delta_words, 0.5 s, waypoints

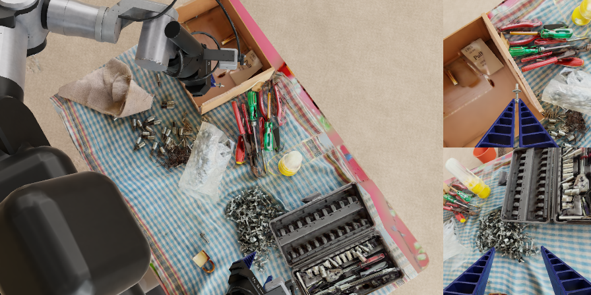R 95 1172 -44, 39 70 60, 53 36 -77, 71. L -21 1146 400, 42 91 -3, -2 -3 -100, 7. Camera 1274, 0 98 20, 100 0 0

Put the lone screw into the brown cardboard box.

R left 6 down 2 away 8 tipaway 3 ccw 11 tipright 14 open 1 L down 30 away 60 tipaway 2 ccw 6 tipleft 3 close 7
